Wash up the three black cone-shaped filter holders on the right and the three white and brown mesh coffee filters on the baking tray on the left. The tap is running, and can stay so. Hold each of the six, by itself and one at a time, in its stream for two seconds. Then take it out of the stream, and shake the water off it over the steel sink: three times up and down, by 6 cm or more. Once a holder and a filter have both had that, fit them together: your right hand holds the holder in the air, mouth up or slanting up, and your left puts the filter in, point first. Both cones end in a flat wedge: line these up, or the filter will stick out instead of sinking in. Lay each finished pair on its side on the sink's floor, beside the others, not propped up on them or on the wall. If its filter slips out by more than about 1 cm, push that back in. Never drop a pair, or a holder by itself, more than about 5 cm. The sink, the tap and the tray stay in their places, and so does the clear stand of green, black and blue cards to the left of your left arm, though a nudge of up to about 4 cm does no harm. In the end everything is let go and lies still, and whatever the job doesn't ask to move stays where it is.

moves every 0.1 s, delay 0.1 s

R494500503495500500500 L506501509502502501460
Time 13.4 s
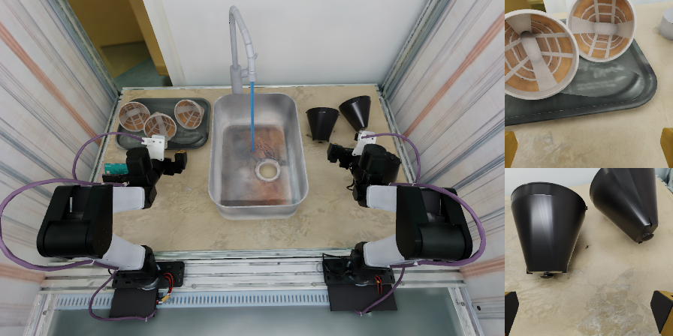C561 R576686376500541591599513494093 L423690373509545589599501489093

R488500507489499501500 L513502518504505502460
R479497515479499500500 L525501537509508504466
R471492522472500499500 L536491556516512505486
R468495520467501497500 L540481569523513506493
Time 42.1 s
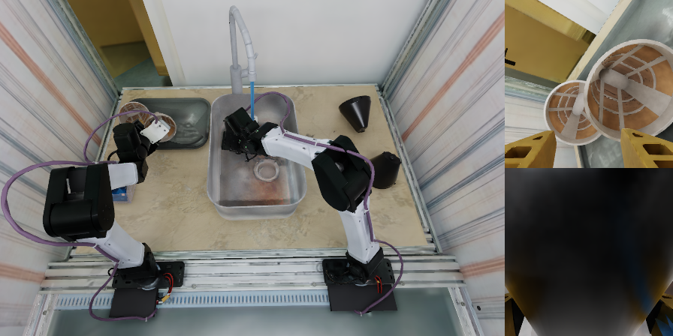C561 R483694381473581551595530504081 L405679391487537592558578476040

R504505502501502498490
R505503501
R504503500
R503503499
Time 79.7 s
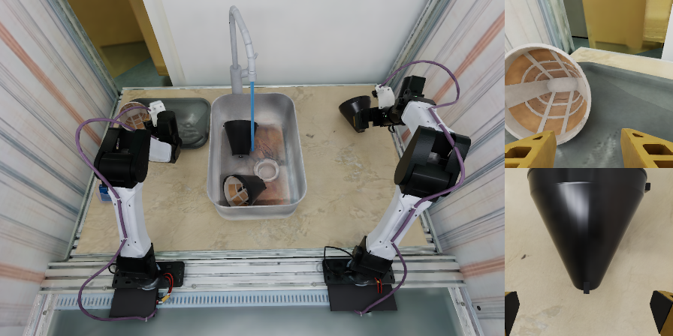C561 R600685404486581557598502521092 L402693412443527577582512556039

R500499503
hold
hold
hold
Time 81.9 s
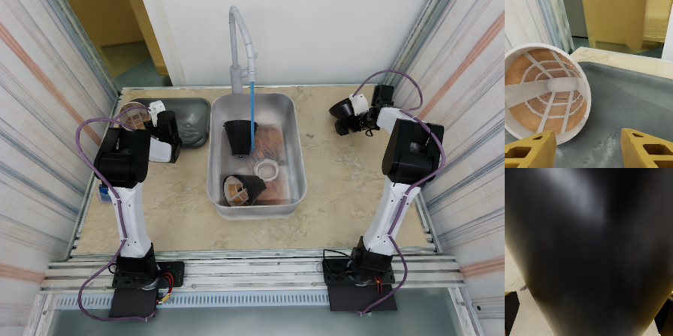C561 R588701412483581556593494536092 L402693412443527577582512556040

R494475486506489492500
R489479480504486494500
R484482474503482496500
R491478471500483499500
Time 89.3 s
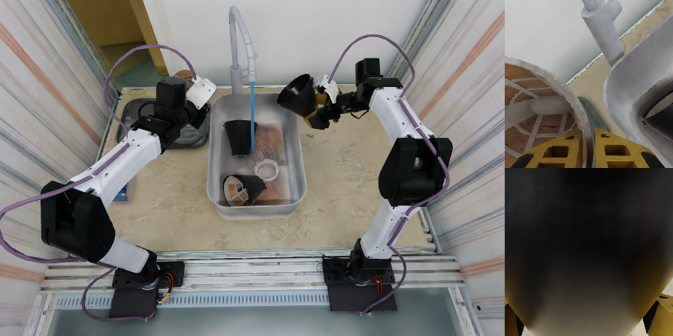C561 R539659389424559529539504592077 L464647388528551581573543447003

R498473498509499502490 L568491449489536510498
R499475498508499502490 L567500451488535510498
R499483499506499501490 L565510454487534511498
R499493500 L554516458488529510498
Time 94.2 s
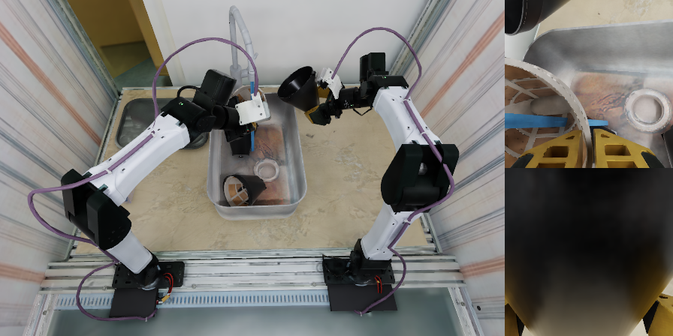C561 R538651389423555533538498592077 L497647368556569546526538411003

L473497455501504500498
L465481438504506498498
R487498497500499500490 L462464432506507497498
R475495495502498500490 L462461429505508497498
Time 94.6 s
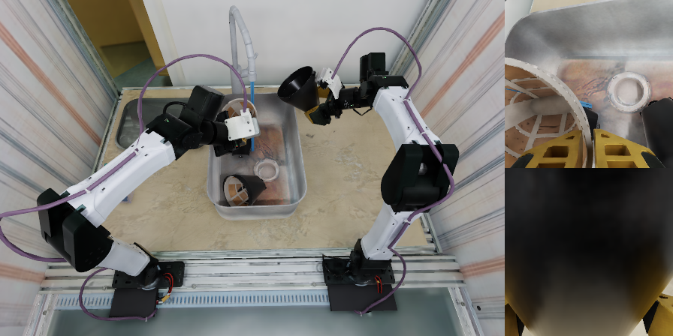C561 R538651389423555533538498592077 L487645352558568546524540412003

R452499491505497499490 L470473440502507500498
R433503487508496499490 L475491450497506503498
R428512485511498499490 L485455468494504505498
R432512488515500500490 L491410481493503505498
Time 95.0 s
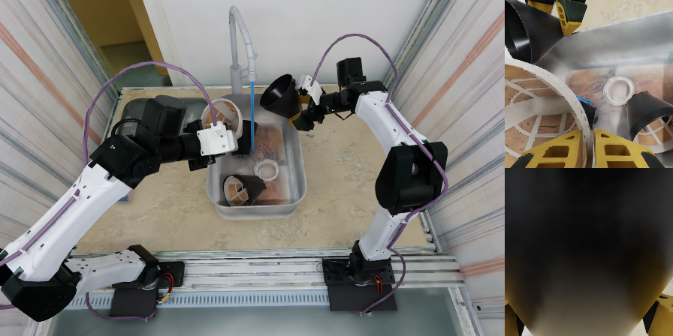C561 R522657384423558526531498595077 L480632339562562548521546413003

R450504497517503502490 L495415489496502503498
R463495505518505504490 L493460487495502503498
R481483511516506505490 L488575481487501509498
R494478512513506505490 L491637487486500510498
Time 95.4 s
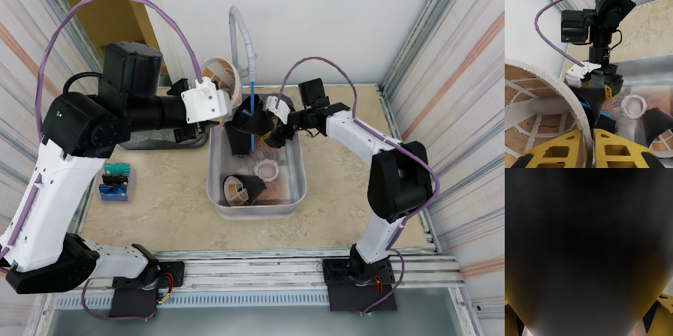C561 R503667379423558527526490596077 L480608338565559548520548414003

R500476511511505505490 L494612491492500506498
R501478506509504504490 L501540502
R502480504507504504490 L511424515513500491498
R502482503506503504490 L508369511511500492498
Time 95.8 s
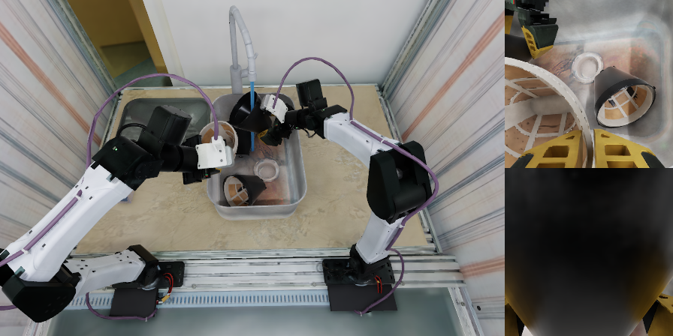C561 R502666381423556531528487595077 L477641333557573538515536408003

R501482502506503504490 L503388504506500495498
R500485503505502503490 L495452493
R500492502503501501490 L489575484487500509498
R500498502 L491640489486499511498
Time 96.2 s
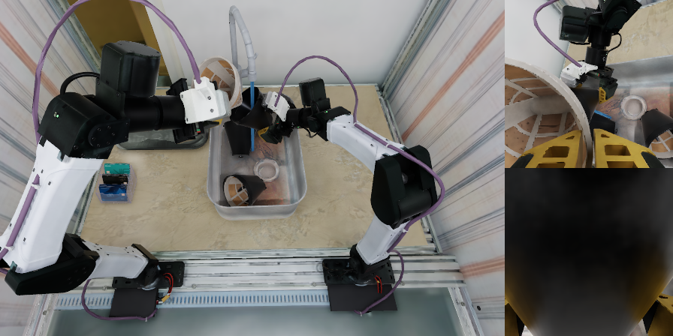C561 R503661381422552535531483594077 L480605337566557549520549415003

R500502501 L494613493492499507498
R500502500 L500540503503499499498
R500502500 L510423516513499491498
L507369512511499493498
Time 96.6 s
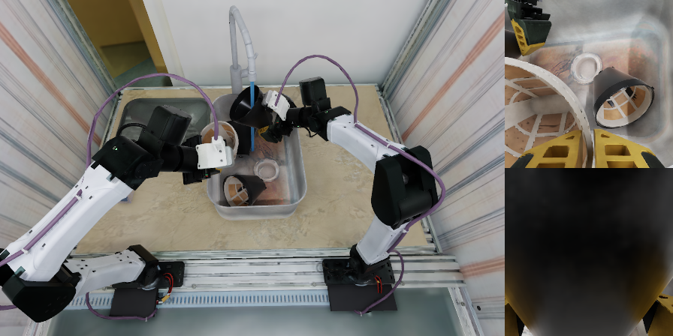C561 R503661381422552536532482593077 L477641333558573537515535408003

L502389505507499496498
L494454494
L487576485488499509498
L491641490486499511498
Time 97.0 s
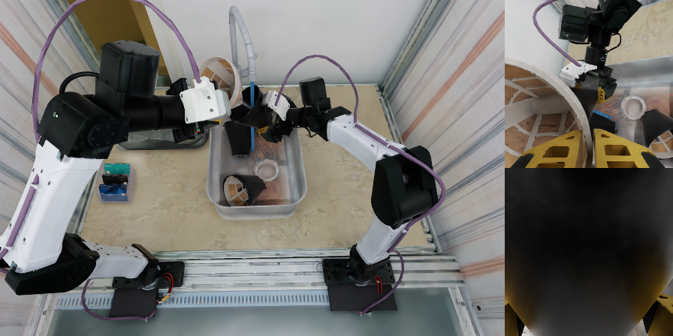C561 R503661381422552536532482593077 L480604337566557549520549415003

L493614494492499507498
L501539504503499499498
L510476516513499491498
L507474512511499493498
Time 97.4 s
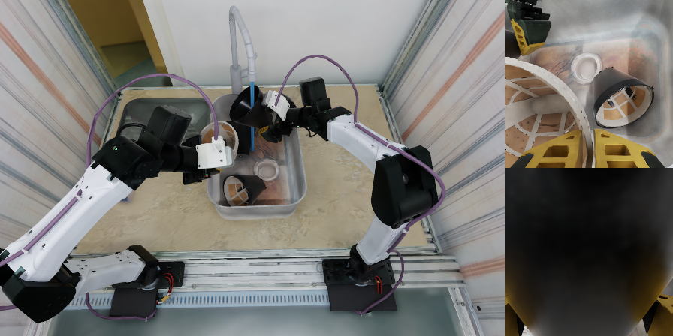C561 R503661381422552536532482593077 L478641334559571538515537408003

L502482505507499496498
L500486502505499497498
L499489500504499498498
L498492500
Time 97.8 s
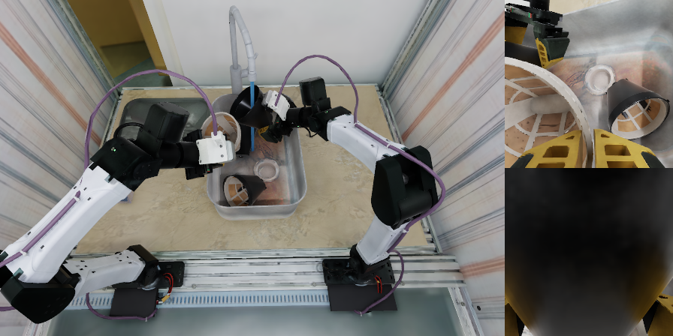C561 R503661381422552536532482593077 L478639335561567541517540410003

L499496500
hold
hold
L499502501
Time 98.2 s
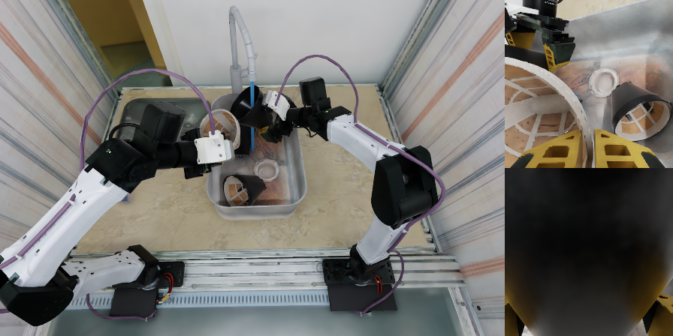C561 R503661381422552536531483593077 L478636335562566543517542411003

L499502501
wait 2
R495503487501497501490 L493496497
R490505474502495501490 L487491494500500502498
R482509451504490503490 L473481486501499503498
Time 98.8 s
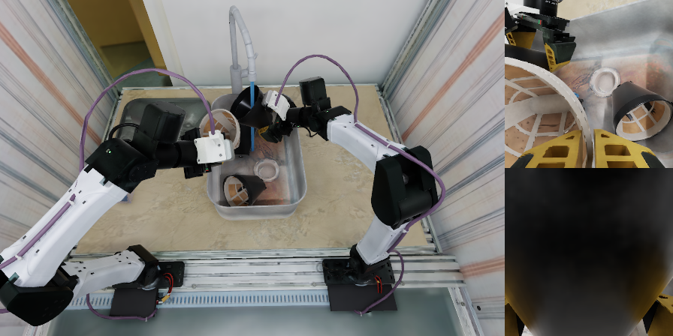C561 R503661381422552535531483593077 L478636335562565544517543411003

R475505432507485504490 L460474479502499504498
R474492436511485506490 L453472474502498505498
R477482451513486508490 L454474470500498506498
R486428474511492508490 L465486471497500506498
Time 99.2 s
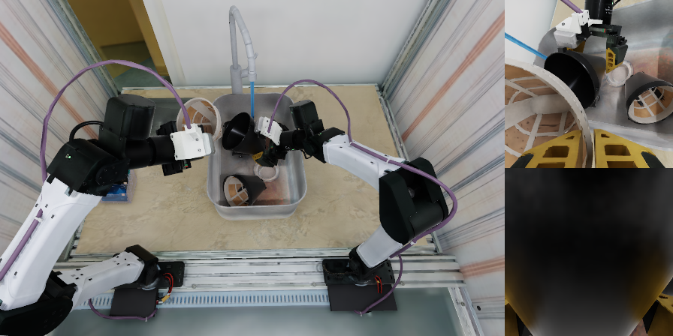C561 R496668360419553524518483597077 L465621332558561554523551417003

R493381487508495507490 L474497475494501506498
R497389492506497506490 L486509481492503505498
R502426487504497505490 L494512485492504504498
R506541479495497500490 L499512488493504502498
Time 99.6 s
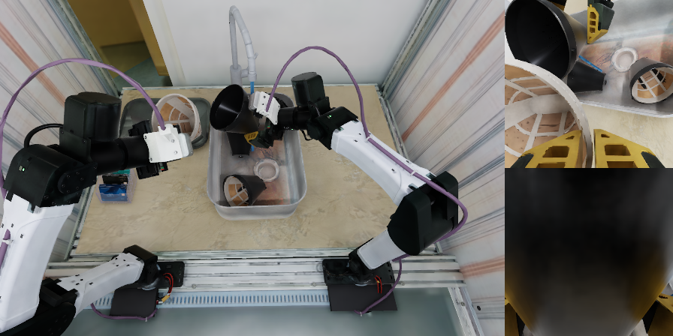C561 R492636362414543529518471594077 L458618328554563556523553418003

R504626484489497496490 L501510491494504501498
R502615489491498497490 L502508492495503500498
R498555498 L502507493496503500498
R491438508511498508490 L502506494496503500498
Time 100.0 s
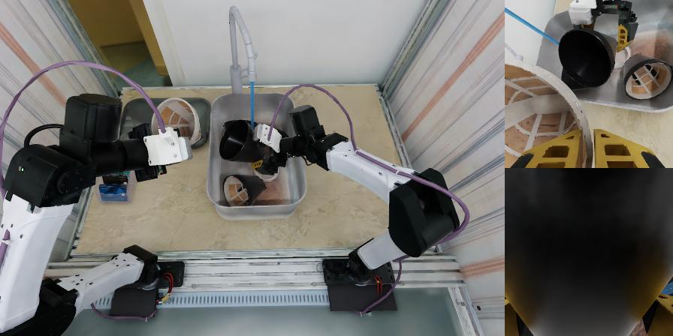C561 R496669355419555520515486598077 L458619327553565553521551417003

R490368508513498509490 L501505496497502500498
R494381502510498507490 L501504498
R502427490505498504490 L500503500
R508547481495498498490 L500502500
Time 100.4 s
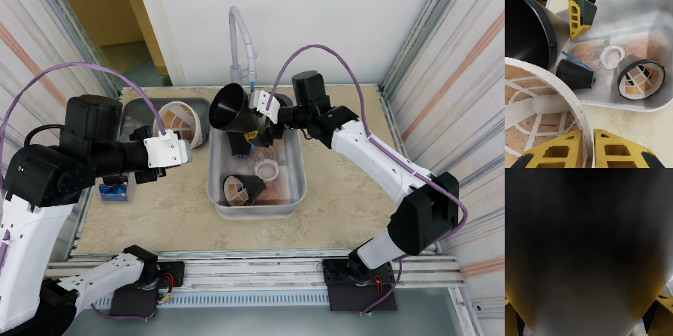C561 R493631361413540530517468593077 L458620325555567551519549415003

R505629486489498495490 L500502501
R503617490491498497490 L500502501
R498555498 L500502501
R491438508511498508490 L500502501
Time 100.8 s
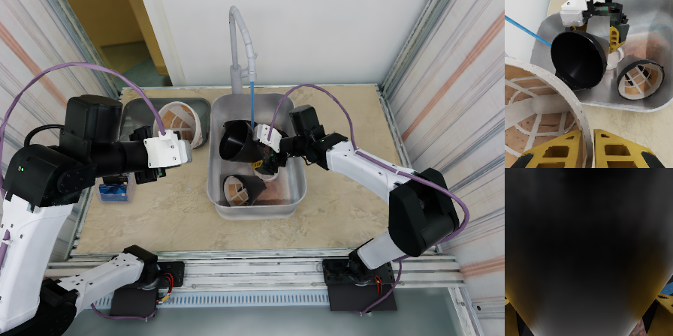C561 R496671355419556519515487598077 L458620325555567550519549415003

R490367508513498510490 L500502501
R494381502510498507490 L500502501
R502426490505498505490
R508545480494498499490 L500502501
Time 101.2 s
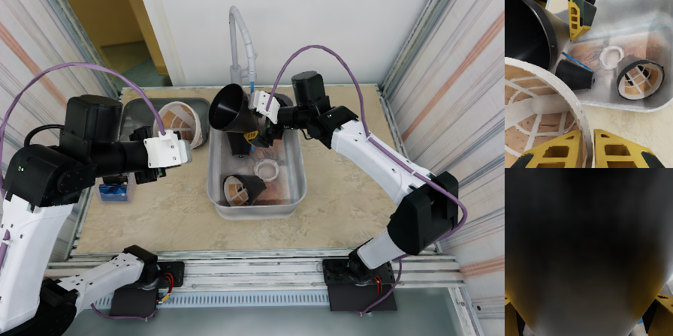C561 R492636362414542529517470594077 L458620325555567550519549415003

R505628485489498495490
R502617489491498496490
R497555497
R485486505512498513490 L506497501498502501498
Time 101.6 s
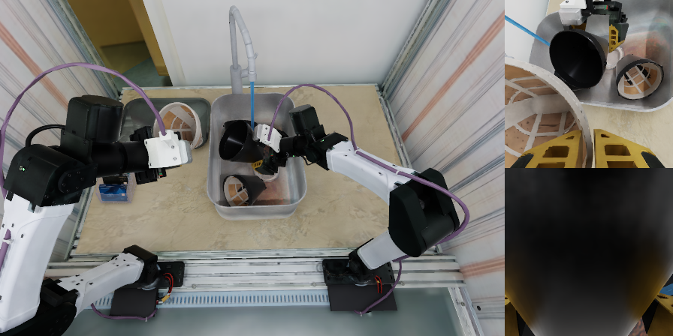C561 R496668355419555519514486598076 L458621325555567550519548415003

R479462502517497521490 L513494501496505502498
R472459488515493527490 L523487500494508504498
R466455476513489533490 L531482499492511505498
R466451475512487533490 L528484497492509506498
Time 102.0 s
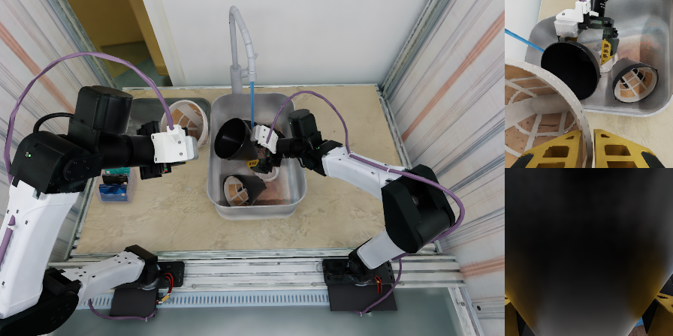C561 R490665355411539523515477596076 L465618327557571542510544411003

R471451478511487530490 L519490496492506506498
R483464485508490522490 L505494492495502505498
R492481489504493513490 L497496492497499503498
R497494490501496507490 L494498493498498502498
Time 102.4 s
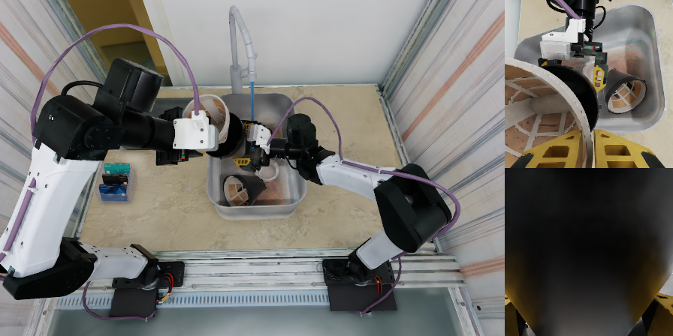C561 R483653352403515518513470595076 L471616327557576533502539408003

R499499490499497505490 L495498496
R499502491499497503490 L496496497
R499503490498497503490 L497495498
R499502492499497502490 L498496499
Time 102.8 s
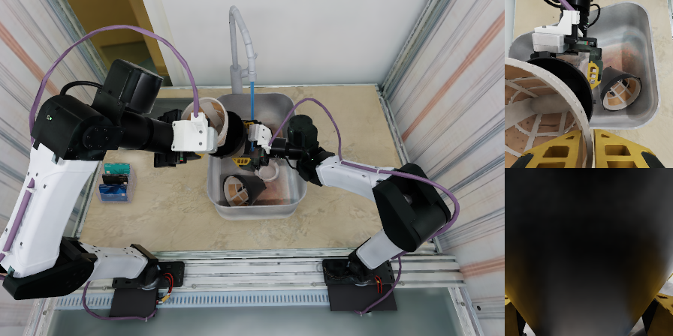C561 R483652351402513517512470595076 L471616326556576532502538407003

R499500495
hold
hold
hold
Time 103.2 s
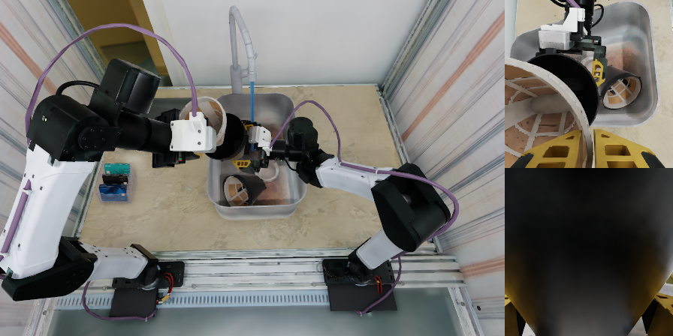C561 R482652350402511515511471595076 L470615325555577533503538407003

R500502500
R500502500
R500502501
hold
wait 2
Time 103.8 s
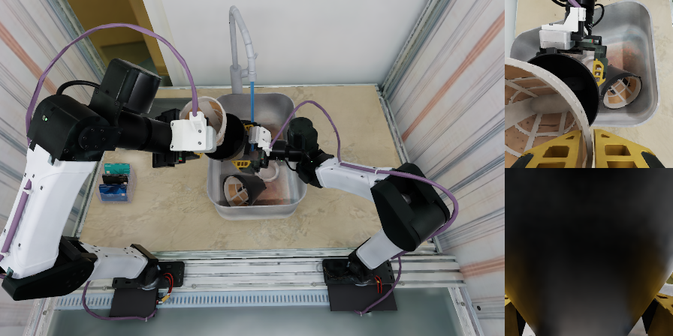C561 R482652350402511515511471595076 L470615326555577533503538407003

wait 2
L502505503500501500498
L503511505500502501498
L507523510499503501498
L511534514499504501498
L514535515501505500498
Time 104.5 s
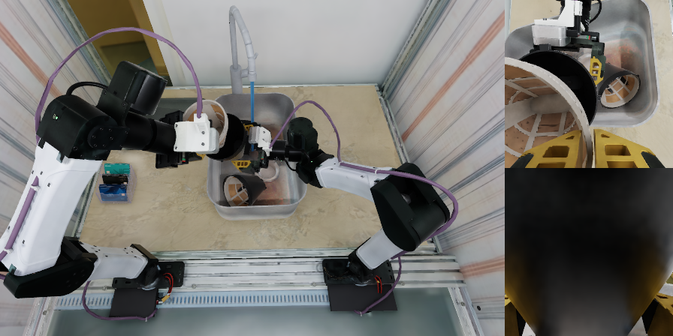C561 R482652350402511515511471595076 L471623327552580529502533406003

L516530514504505498498
L514519511506504496498
L513512508507503495498
L510506506506503495498
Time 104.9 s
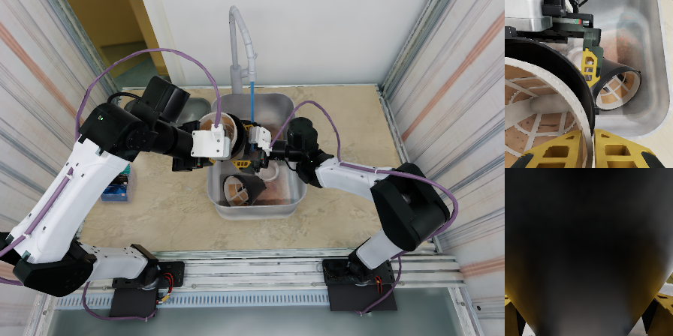C561 R482652350402511515511471595076 L474633331551582527500531405003

L507506505505502496498
L504502504504502496498
L503501501504502497498
L501498499503501497498
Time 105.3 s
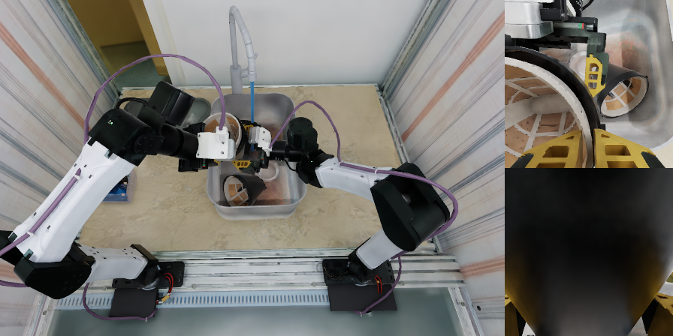C561 R482653350402512515511471595076 L477635333553580528499534406003

L501498499503501497498
L500498499503501498498
L500498498503501498498
L500498498502501498498
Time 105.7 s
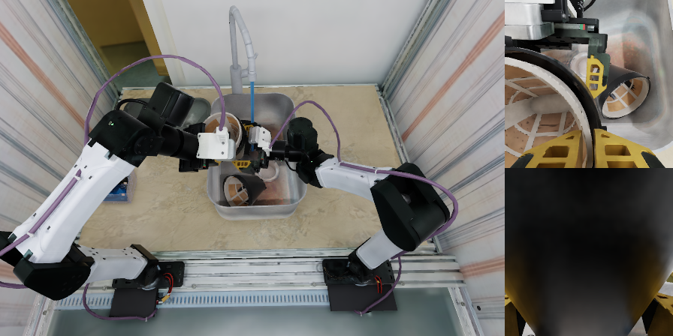C561 R482653350402512515511471595076 L477636333554579529499535406003

L500498499
hold
hold
hold
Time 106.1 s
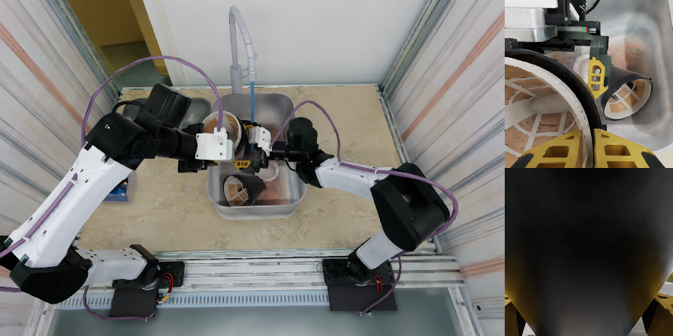C561 R482653350402512515511471595076 L477635332555578531500537407003

hold
L501501499500501500540
L501501499500501500540
L501501499499501500540
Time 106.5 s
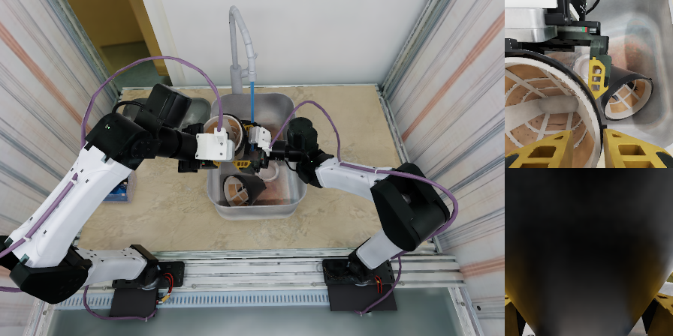C561 R482653350402512515511471595076 L477635333555578531499537407028

L500500499499501500540
L500500499499500500540
L500501499499500500525
L500500499499500500508
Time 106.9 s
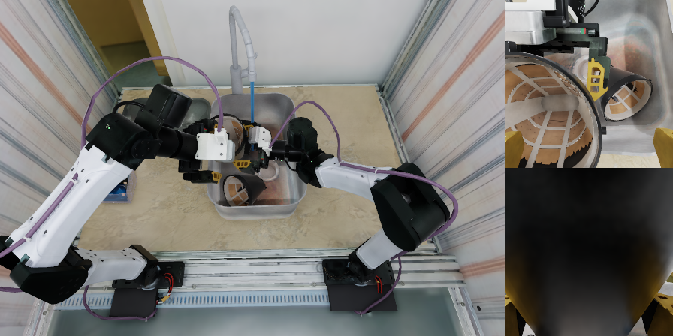C561 R482653350402512515511471595076 L477635332555578530499537407087

hold
hold
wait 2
L494491497
L489482494
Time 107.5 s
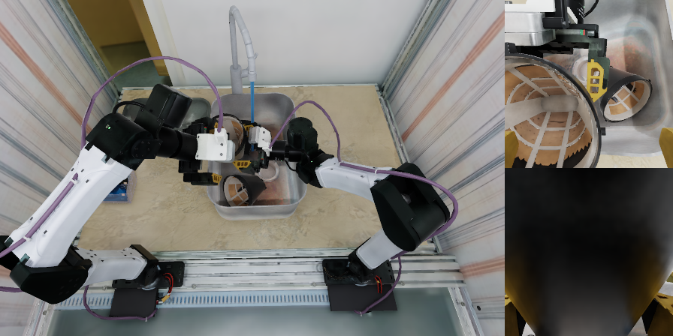C561 R482653350402512515511471595076 L477635332555578529498536407092

L473472495500492500500
L459469498499484500500
R502500501495504499490 L449483503498474500500
R504501502490507498490 L444492507497466499500
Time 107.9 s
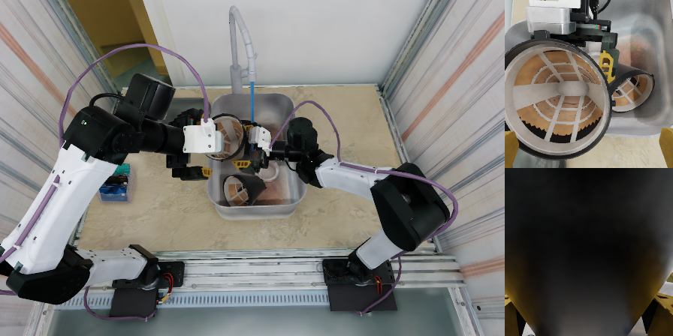C561 R482653350402512515511471595076 L470627333554577535507538408092

R508503504481514496490 L442501511497461499500
R512502505474520495490 L442508517497458499500
R515501504469525495490 L442513521497457499500
R518503504466529494490 L443511524499456498500
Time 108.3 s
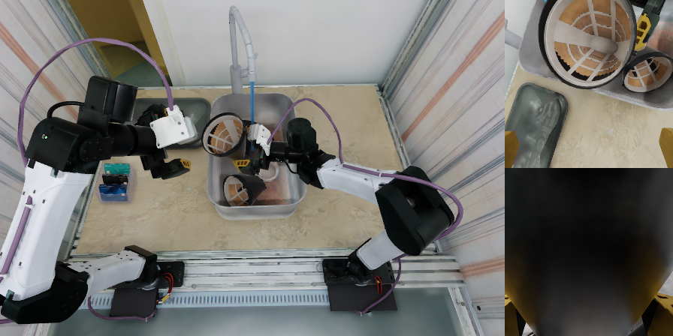C561 R484655351404519522520487597076 L454625335542576550539535415092

R520509505463533494490 L444506526502456496500
R522512505462535493490 L446502527505457496500
R524513504464538494490 L454499523506464497500
R526512502466540494490 L462498520506470498500
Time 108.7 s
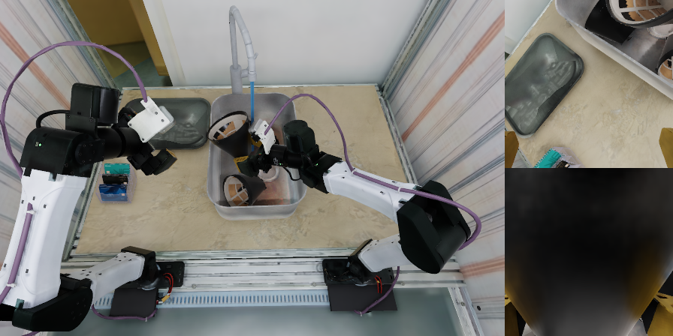C561 R487657351415536537545516588076 L439629340523576560570530435092

R528514499469542495490 L474496515506480499500
R529514498472544495490 L483496511505486500500
R531516496476547496490 L488495508505491501500
R532516496479549496490 L490496506504492501500
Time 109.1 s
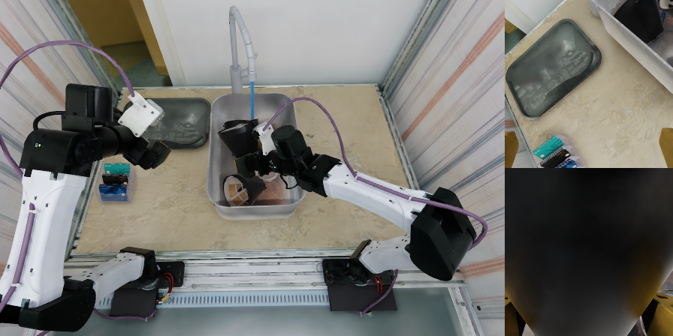C561 R491663349434556550573535559076 L433629343515575564580529447092

R533516497482551496490 L490496505504493501500
R533517500485552496490 L490496505504494502500
R530522508486553495490 L492497504504495502500
R529529513486553492490 L494498503503496501500
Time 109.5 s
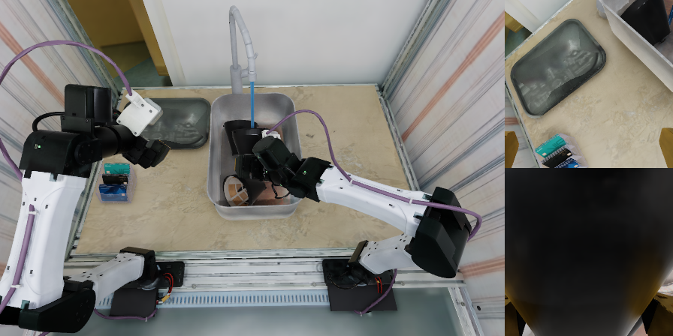C561 R495667347459569560590540517076 L432629344512574566581531451092

R527529520485552490490 L497499502
R525525523484551489490 L499499502
R523522526483548488490
R525523527481546486490
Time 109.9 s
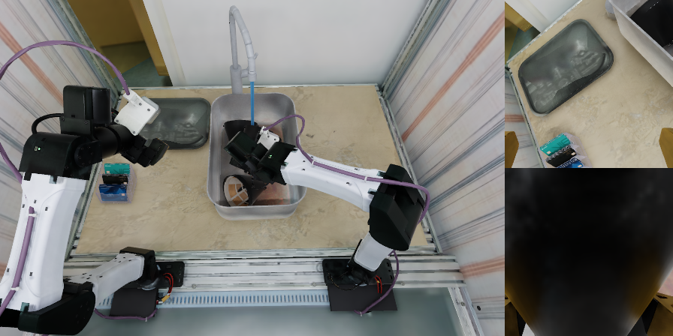C561 R494674354489581558589535469076 L431628345510572569583533454092

R531533524481542484490
R535541518481538483490
R537545502484526484490
R534542492488517486490
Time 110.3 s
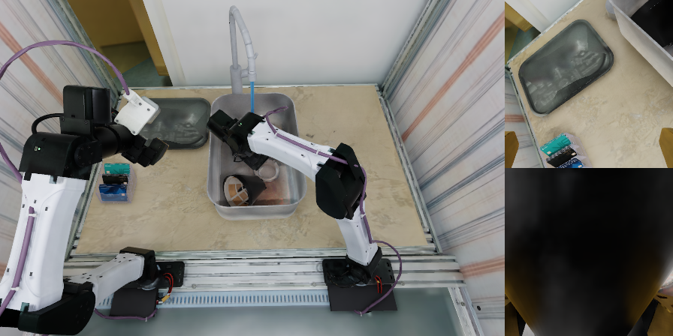C561 R494684368514589543569522431076 L431628345510572569583533454092

R530532486491509488490
R525527487494505490490
R524524488494504490490
R521520490495503491490
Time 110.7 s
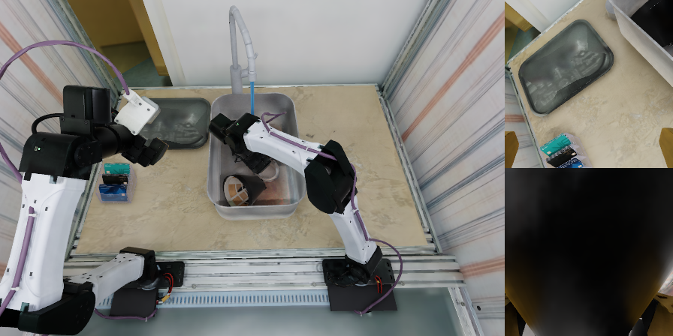C561 R498690366519591537566516427076 L431628345510572569583533454092

R517514494497503492490
R517513495497503492490
R517513495497503492490
R517513494497503492490
R517512495497502492490
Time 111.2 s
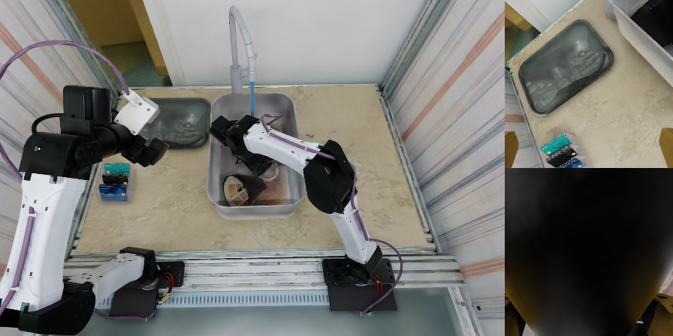C561 R498691365520591536565515426076 L431628345510572569583533454092

R515509495498501493490
R512504497499501494490
R509500498500500496490
R505498499
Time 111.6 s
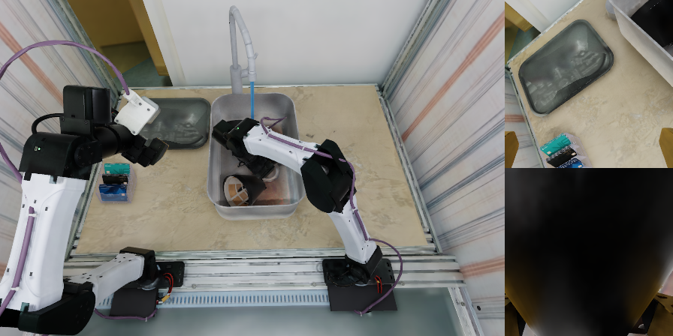C561 R501694364524591534565511425076 L431628345510572569583533454092

R504498499
R502497500
R501498500
R500498500
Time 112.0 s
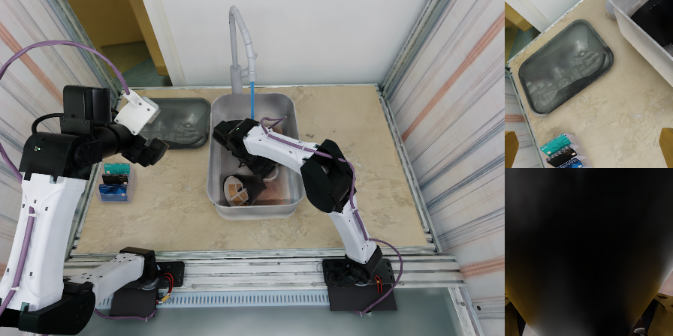C561 R502694364526590534565510425076 L431628345510572569583533454092

R500498500
R500498500
R499498500
R499497500
R499497500
R499497501
R499497500
R499498500500500500518
R499498500500500500518
R499498500500500500516
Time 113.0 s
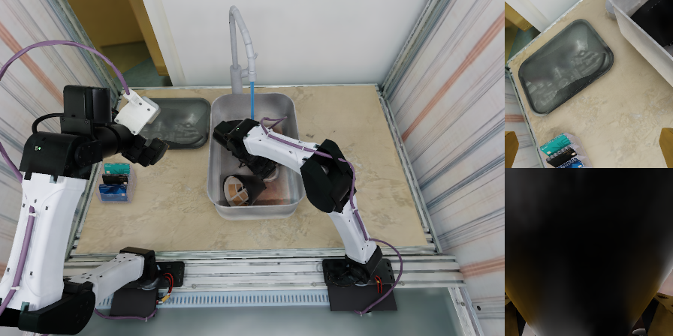C561 R502694364527590534565509425092 L431628345510572568583533454092

R498498501
R498498501
R498498501
R497498501
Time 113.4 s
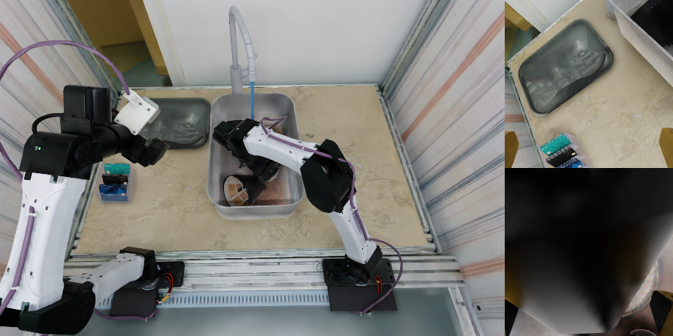C561 R503694364527590534565509425092 L431628345510572568583533454092

R498498501
R496488498
R494478494
R498456489500500503500
